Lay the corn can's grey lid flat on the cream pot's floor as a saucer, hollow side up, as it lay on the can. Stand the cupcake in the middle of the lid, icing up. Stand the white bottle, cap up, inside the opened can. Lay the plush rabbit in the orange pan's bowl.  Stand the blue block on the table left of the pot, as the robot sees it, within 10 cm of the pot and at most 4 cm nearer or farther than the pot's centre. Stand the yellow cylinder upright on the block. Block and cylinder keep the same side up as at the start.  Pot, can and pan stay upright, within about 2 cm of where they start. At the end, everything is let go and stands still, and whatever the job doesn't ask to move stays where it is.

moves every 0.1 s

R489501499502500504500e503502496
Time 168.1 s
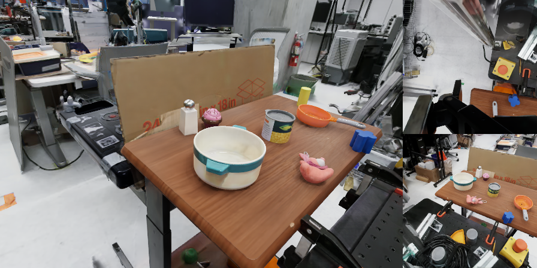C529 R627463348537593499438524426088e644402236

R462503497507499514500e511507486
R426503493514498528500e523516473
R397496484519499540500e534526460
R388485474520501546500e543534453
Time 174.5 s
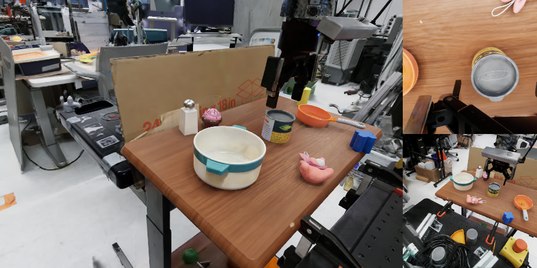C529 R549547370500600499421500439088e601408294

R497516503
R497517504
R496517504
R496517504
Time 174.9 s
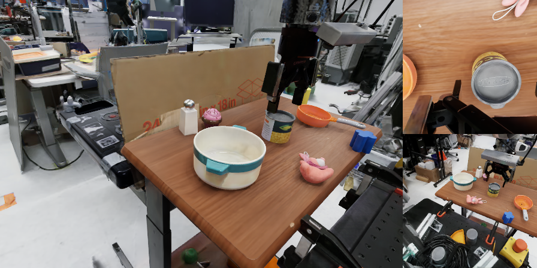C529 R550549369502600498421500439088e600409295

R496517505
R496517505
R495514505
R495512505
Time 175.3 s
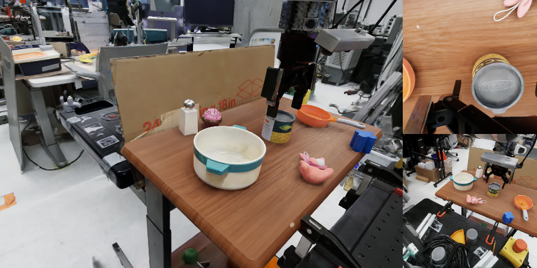C529 R550552369502600498421500439088e599410296

R495510505502500502500
R495508505502500502500
R495508505
R495508504
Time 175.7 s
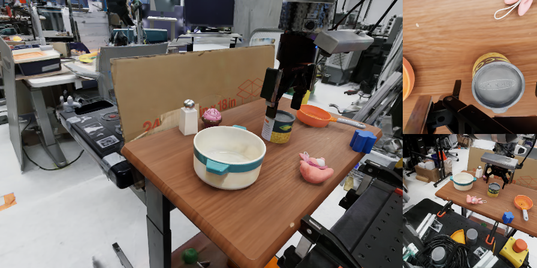C529 R549552369501600499421500439088e599410296

R496508503
R497506502
R498503500
R498500500
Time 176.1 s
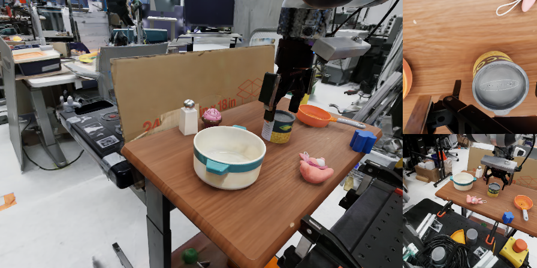C529 R549554370501600500421501439088e598411297

R498498500
R498498500
R499498500
R499498500
R499498500
R499498500
R500498500
hold
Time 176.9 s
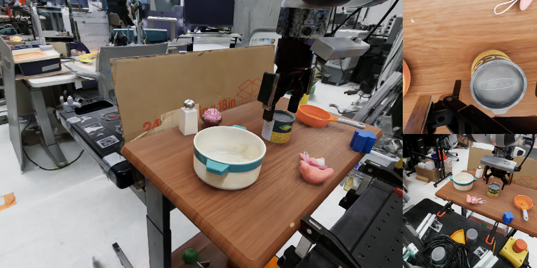C529 R548554370500600500420500440088e598411297

hold
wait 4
R500499499500499500460
R501499499500499500460
R501500499500500500460
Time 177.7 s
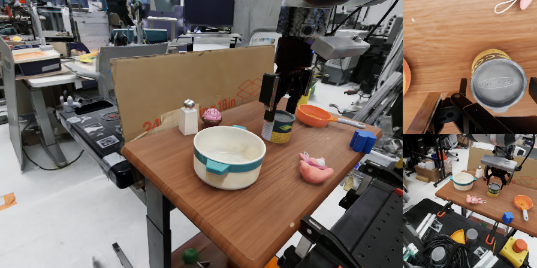C529 R548554370500600500421500439071e598411297

R501500499500500500460
R501500499500500500460
R501501498499500500460
R501501498499500500460
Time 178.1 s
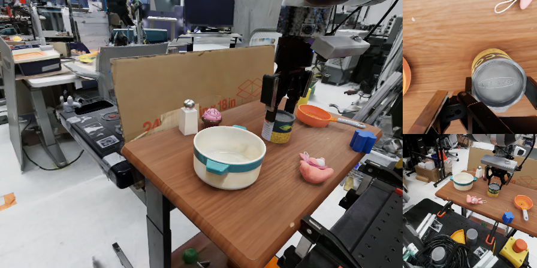C529 R548554370500600500421500439065e598411297

R501501498
R501501499
R501501498
R501501498
R502494497
R502488495
R497477492500499500490
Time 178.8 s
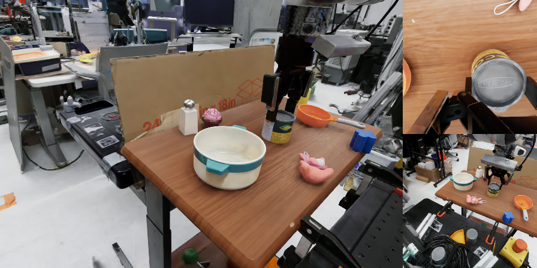C529 R548553370500600499421499439065e599411296

R492468489500498500490
R483469480501496500490
R477473473501495499490
R473483466501494499490
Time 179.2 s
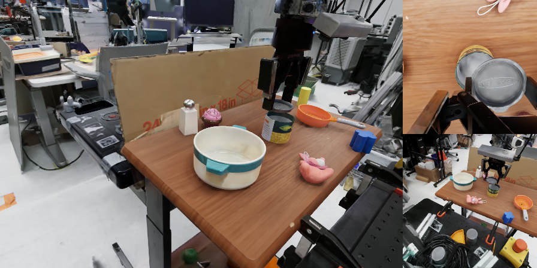C529 R543545365498600499424498436065e601408292

R472491463501494498490
R473495463501494498490
R473497465502495498490
R474496466502495498490
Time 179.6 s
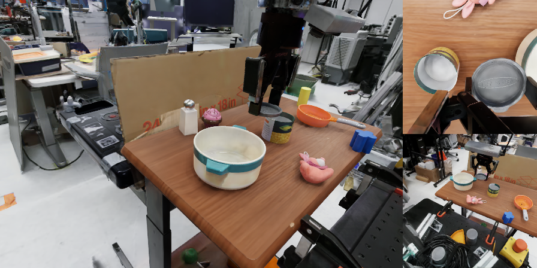C529 R533544354498600498429497430065e599406288

R474496467502494498490
R474496468503494498490
R474496468503494498490
R474500469503495498490
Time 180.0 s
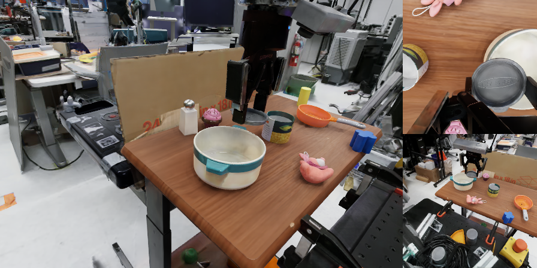C529 R523543343498600497434497425065e597406285

R474504469503495498490
R480517476503495498490
R485528483503496498490
R490529493503498498490
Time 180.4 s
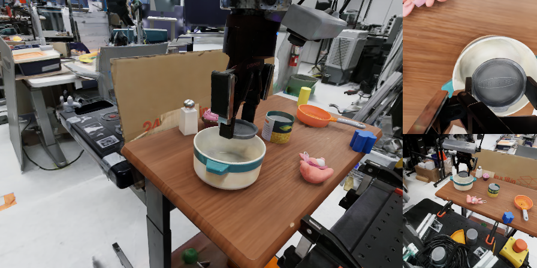C529 R518546334499600497439497421065e595407284

R492532501503499499490
R493531505504500500490
R493528507504501500490
R493526507504501500490
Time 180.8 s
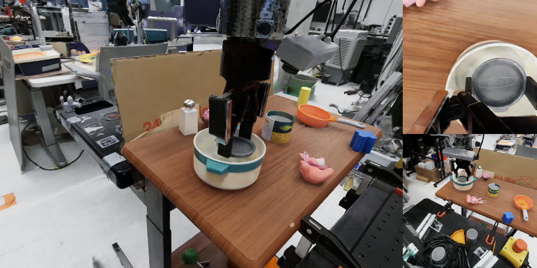C529 R518553333500600496440497420065e591410287

R493522507504501500490
R492519508504501501490
R492517508504501501490
R492516509504501501490
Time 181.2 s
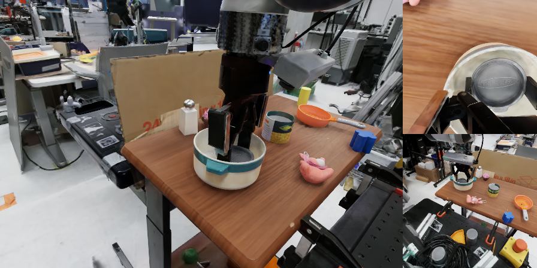C529 R518558332500600496440497420065e589412288

R493515509504501500490
R493516509504501500490
R493514509504501500490
R492511509504501500490
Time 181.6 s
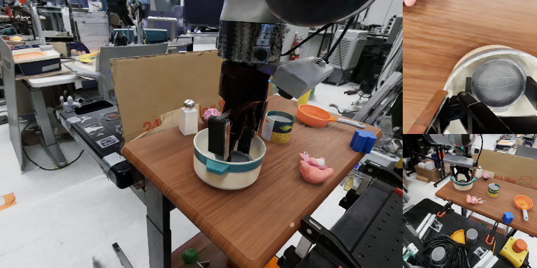C529 R518560332500600496440497420065e588413289

R492509510504501500490
R491507510504501501490
R492506510504501501490
R492506510504501500514
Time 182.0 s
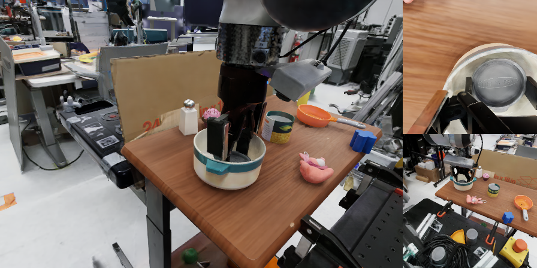C529 R517561333500600497440498420065e587413290

R494506508503501500510
R495505505502501500510
R496503502501500500505
hold
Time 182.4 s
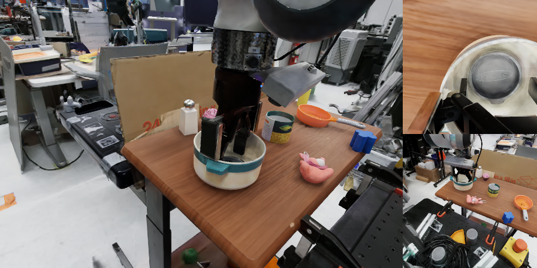C529 R516562335500600500439499421076e585415290

hold
hold
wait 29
R503490498
R504480498
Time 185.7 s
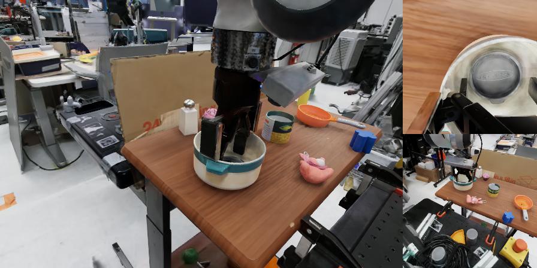C529 R516562334500600499439500421076e586414290

R502466500
R499453504501498501500
R495450514501493502500
R493452524500489502500
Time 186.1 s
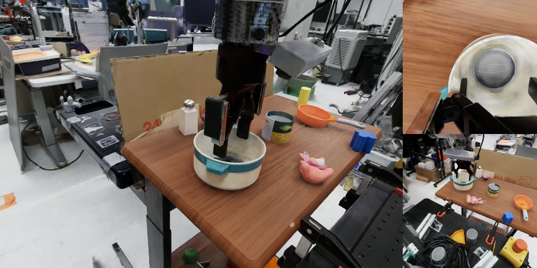C529 R517552336501600500442501418076e590410287

R492465535500485502500
R490478545500483501500
R487489550499482501500
R484497552499480501500
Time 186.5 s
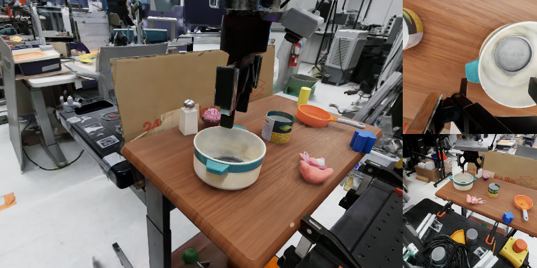C529 R518545346501600500457501410076e593409288

R481502554499479501500
R479505555499479501500
R478505554499480501500
R478504551500482501500
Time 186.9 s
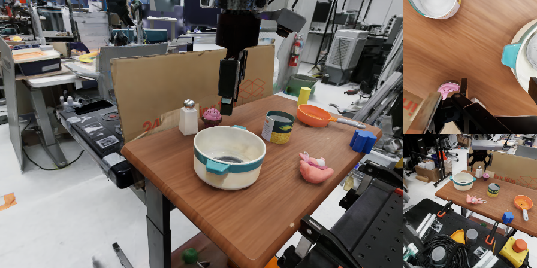C529 R517545360501600500477500403076e591414295

R480503543500486501500
R481504537500489501500
R482504532500491501500
R483503528500492501500
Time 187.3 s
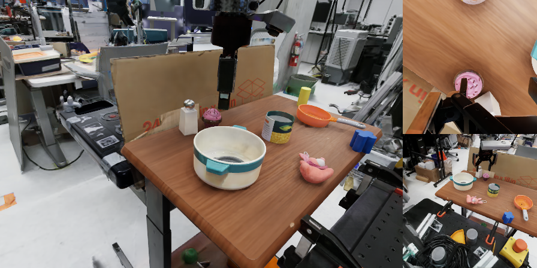C529 R515546368501600499488500401076e589418300

R484503526500493501500
R485502523500494502500
R485502520500496502500
R486503518500497501500
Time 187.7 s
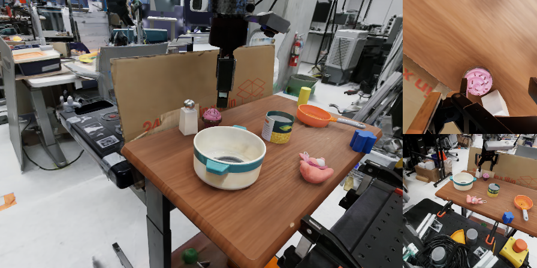C529 R515547372501600499493499400076e588420303

R486504517500497501500
R486505517500497501500
R487505516501497502500
R488504514
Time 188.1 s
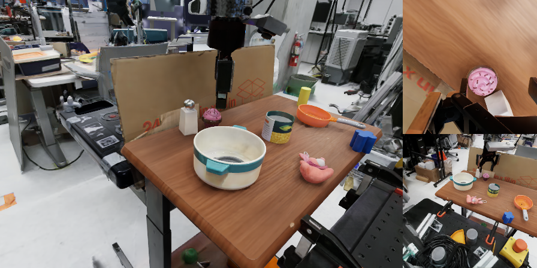C529 R514548374501600499495499400076e588422304

R488502512
R487500511
R487499511
R487499511
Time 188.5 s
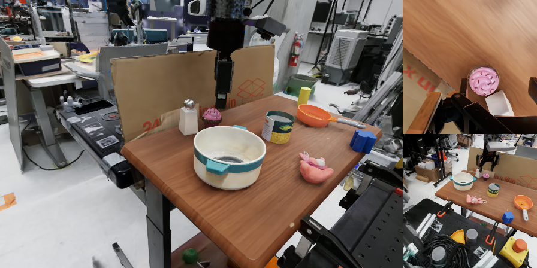C529 R513548374501600499496499400076e588422305

R489500510
R492502508
R496502504
R498502502
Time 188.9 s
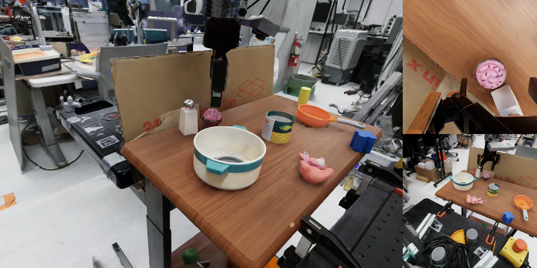C529 R511549377500600500496500400076e587424306

hold
hold
R500498499
R501498499
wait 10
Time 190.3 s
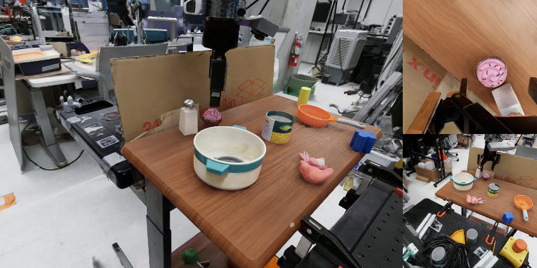C529 R511549377499600500496500400076e587424306

R501500499
R502501498
R502501498
R500510501
R497517503
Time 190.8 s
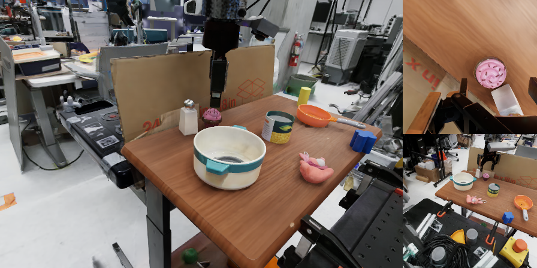C529 R511549377500600500496500400076e587424306

R497517504
R496521505
R496523505
R496523505
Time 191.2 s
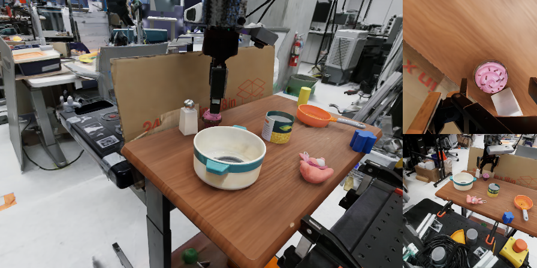C529 R511553376499600500496500400076e586425307

R496521505
R496519506
R497517505
R497516505
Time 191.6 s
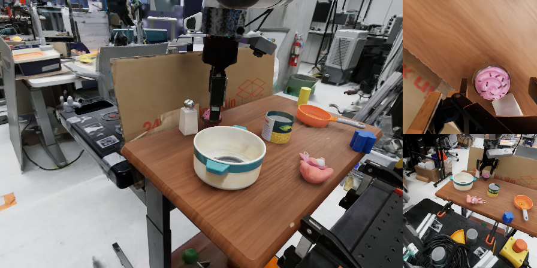C529 R511557376499600500497500400076e585427308

R498516504
R498515504
R498512504
R498510504
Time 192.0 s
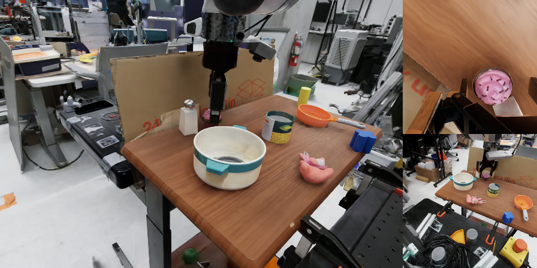C529 R511559376499600500497500400076e585428309

R498508504
R497507504
R497507504
R497507504
R497505504
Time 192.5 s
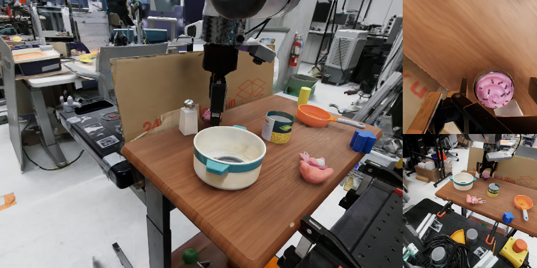C529 R512560376499600500497500400076e584429309

R496503504
R496500503
R496499502
R498499501
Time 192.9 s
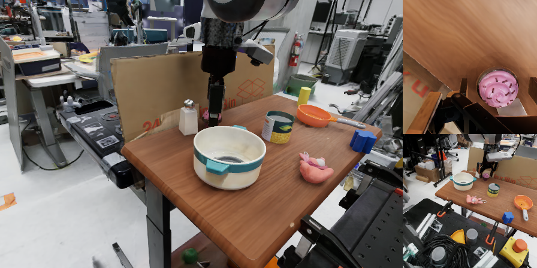C529 R511561377499600500497500400076e584430310

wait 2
R502500499
R502500499
R502500498
R501499498
R501499498
R501499498
R501499498
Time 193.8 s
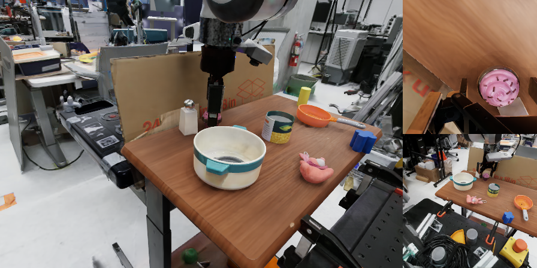C529 R510561377499600500496500400076e583430310

R501499499
hold
hold
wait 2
R500499500500500500460
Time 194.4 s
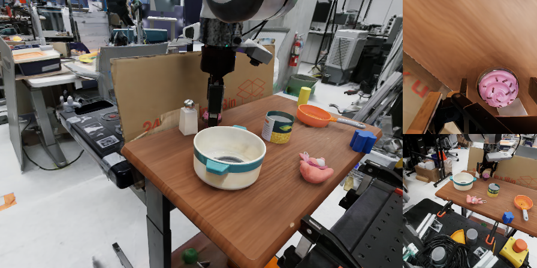C529 R511561377500600500496500400075e583430310

R500499500500500500460
R500499499500500500460
R500499499500500500460
R500499499500500500460
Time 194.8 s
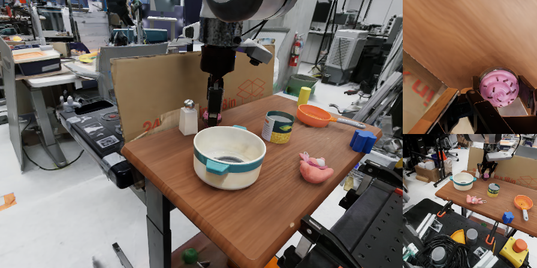C529 R511561377500600500496500400050e583430310

R501500499499500500460
R501500499500500500460
R500500500500500500460
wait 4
R501490499
R502480497
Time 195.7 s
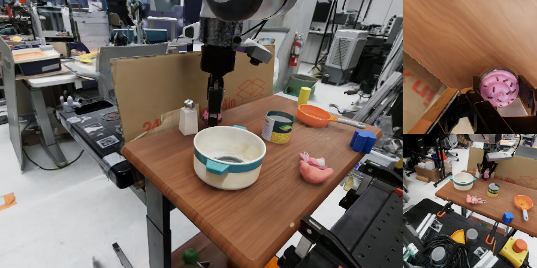C529 R511560377500600500496500400050e584429309

R502466496500501500490
R502455495500503500490
R503452485499507500490
R505455475499510500490
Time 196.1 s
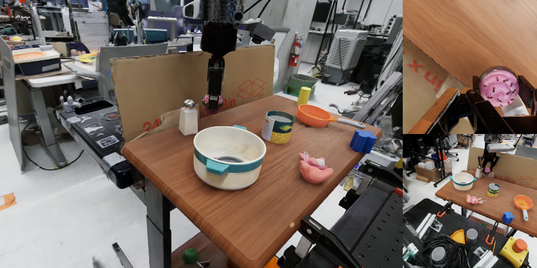C529 R510549377501600501492501400050e586424306

R507467461499513501490
R510478450499515501490
R513487443498517501490
R514491441498519502490
